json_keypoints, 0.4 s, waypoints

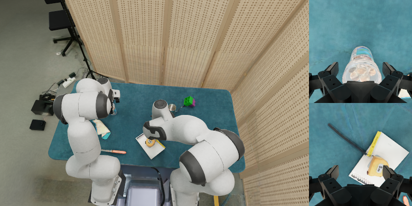R 318 -49 136, 0 0 -100, -97 22 0, 85. L 500 325 66, 0 1 -100, -97 -24 0, 85. Camera -178 -43 1234, 54 3 -84, 9 -100 2
{"right": {"points": [318.4, -48.7, 256.5, 369.0, -61.0, 136.4, 267.1, -37.5, 136.6]}, "left": {"points": [499.3, 324.7, 186.5, 448.6, 313.0, 66.3, 550.5, 337.8, 66.6]}}

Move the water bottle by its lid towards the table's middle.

{"right": {"points": [319.7, -47.0, 255.5, 370.4, -59.1, 135.4, 268.8, -33.9, 135.6]}, "left": {"points": [498.0, 324.3, 187.8, 446.5, 312.9, 67.9, 548.6, 337.5, 67.7]}}
